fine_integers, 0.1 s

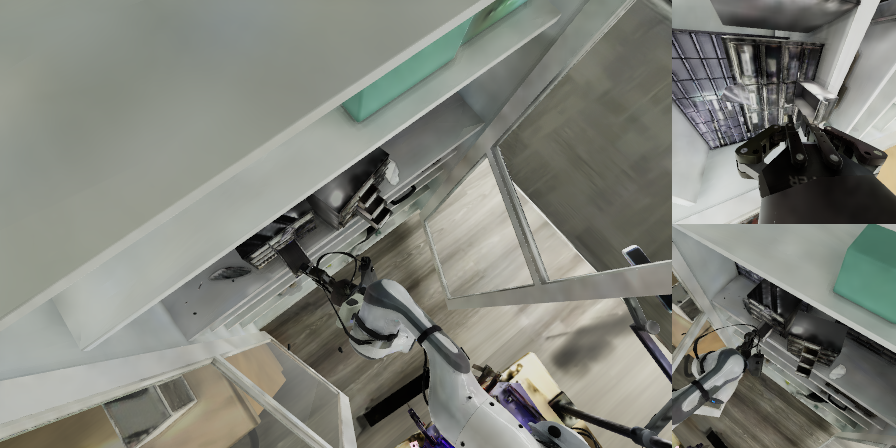R 760 195 100, 86 38 -33, -34 -4 -94, 19. Camera 608 194 1124, 21 -13 -97, -54 -84 0
76004,19467,9969,-15961,11610,-7037,1936

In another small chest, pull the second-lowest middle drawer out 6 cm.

80765,19949,9061,-15874,11762,-6976,1992
